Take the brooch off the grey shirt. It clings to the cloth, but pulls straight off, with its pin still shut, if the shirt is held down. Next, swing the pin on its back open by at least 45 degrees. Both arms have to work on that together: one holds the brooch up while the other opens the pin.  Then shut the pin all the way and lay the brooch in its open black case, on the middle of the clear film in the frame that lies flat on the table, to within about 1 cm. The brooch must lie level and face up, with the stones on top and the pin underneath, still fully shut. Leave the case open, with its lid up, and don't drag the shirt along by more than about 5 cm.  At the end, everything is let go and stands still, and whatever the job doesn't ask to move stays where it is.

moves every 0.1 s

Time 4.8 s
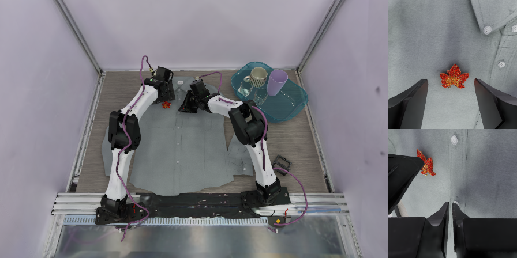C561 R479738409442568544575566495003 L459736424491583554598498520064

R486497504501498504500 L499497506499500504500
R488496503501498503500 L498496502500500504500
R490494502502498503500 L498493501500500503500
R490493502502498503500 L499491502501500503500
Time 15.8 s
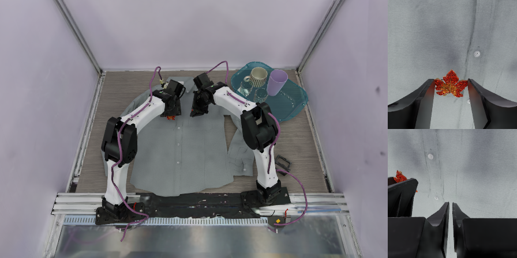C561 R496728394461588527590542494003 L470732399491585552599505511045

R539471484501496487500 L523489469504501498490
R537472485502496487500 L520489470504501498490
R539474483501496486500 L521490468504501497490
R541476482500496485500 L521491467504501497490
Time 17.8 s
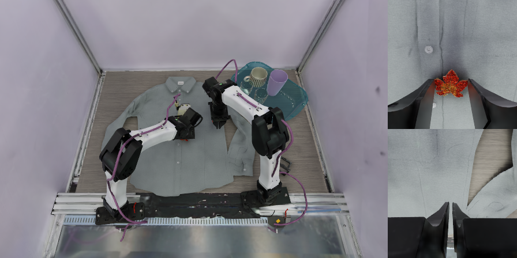C561 R526724376501599511600499504003 L486740375497583556600502503045

R505481506506501501500 L498505498
R504481506506501502500 L498505498
R504481506506501502500 L498505497
R503482506505501502500 L498505497
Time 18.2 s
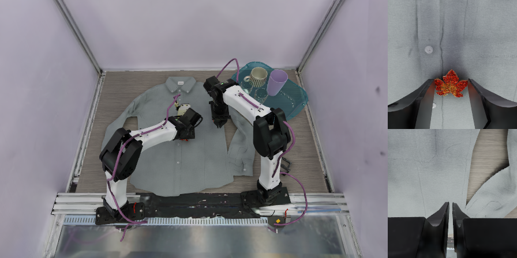C561 R526722376500599513600499504003 L486740375497583556600502504045

R501487505504501501500 L498504498
R500494504 L499504498
R498499503 L499503498
R498500502 L499503498
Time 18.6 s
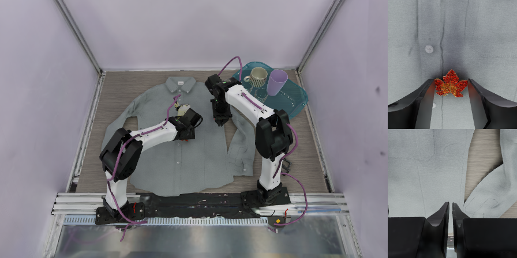C561 R527720376500599515600499503003 L486740375496583556600502505045

R498500502 L499503498
R498501501 L499503499
R498501501 L499503499
R499502500 L499503499
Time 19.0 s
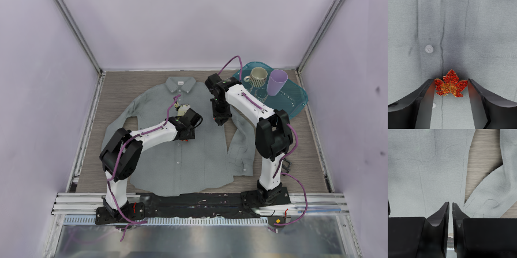C561 R527719377500599516600500503003 L486740375496583556600502505045

R499502500 L499503499
R499502500 L499502499
R499502500 L499502499
R499502500 L499502499
R499503500 L499502499
R499503499 L499502499
R500503500 L499502499
R500503500 L499502499
R500502500 L499502499
L499502499
L499501499
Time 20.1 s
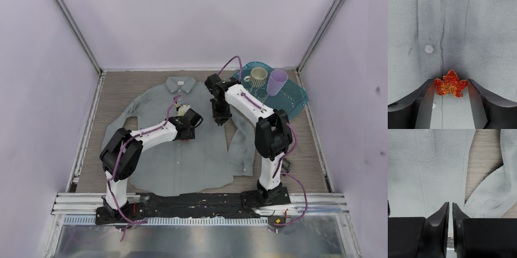C561 R527720377500599516600500503003 L486740375496583556600502505045

hold
hold
R500500500500500500540 L500501499499500500516
R500500500500500500540 L500501499499500500515
R500500500500500500540 L500501499499500500514
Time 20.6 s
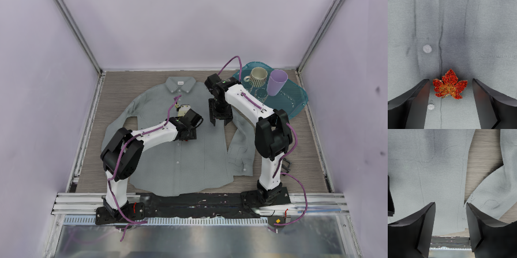C561 R527720377500599516600500503044 L486741375496583556600502505058

R500500500500500500522 L500498499
R500500500500500500517 L500498499
R500500500500500500507 L500498499
L500498499
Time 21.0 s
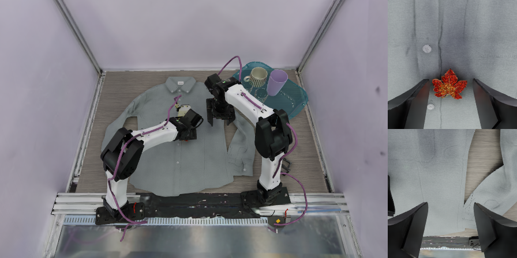C561 R527720377500599516600500503063 L486741375496583556600502505059

L500498499
L500498499
L500492499
L500486499
L501471500
L502456501
L504450503502500498500
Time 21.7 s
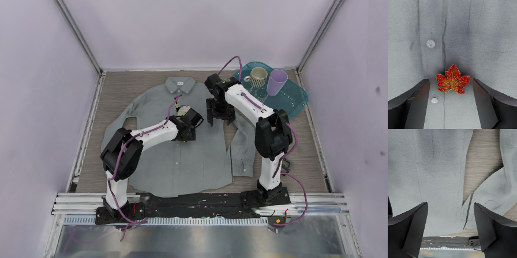C561 R527720377500599516600500503063 L484739372492586551600507504059

R488501499 L501439505506501495500
R477502498 L495433504508502493500
R467503497 L490429501509504492500
R463506494 L483435498511506491500
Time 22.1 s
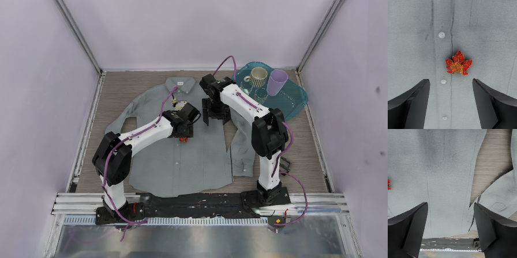C561 R521720377499599516600500504063 L482726370495585552600505502059

R464508493 L475447493512509490500
R468510494 L470460486512511491500
R478507495 L480470493511509492500
R478508495 L486468497513510490500
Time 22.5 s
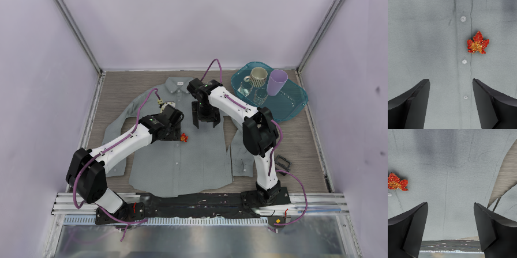C561 R511723376499599515600500504063 L470717363502584555600501495059

R475508496 L487467498514512489500
R469509497 L478468492514513489500
R475509496 L485466498514511490500
R477510494 L487463499516511489500
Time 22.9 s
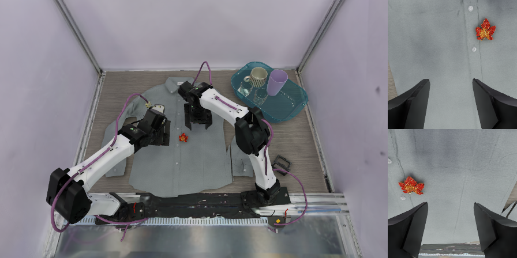C561 R503726376499599516600500504063 L462713357510581558599496488059

R477510495 L487467497515512490500
R473510496 L480471492514513491500
R476509495 L485470496514511491500
R481510494 L489471497513511492500
